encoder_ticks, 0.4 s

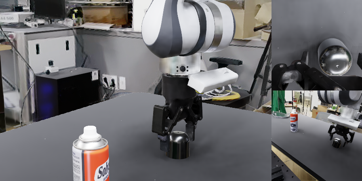R joints -22 28 0 -134 0 161 -21, 468 -184 21, -1 0 -100, 2 100 0, 87. Camera -45 533 355, 65 -73 -23, -75 -67 0
1800,2364,2051,518,2048,3881,1813,87

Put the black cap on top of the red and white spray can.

1803,2357,2049,515,2045,3878,1815,88
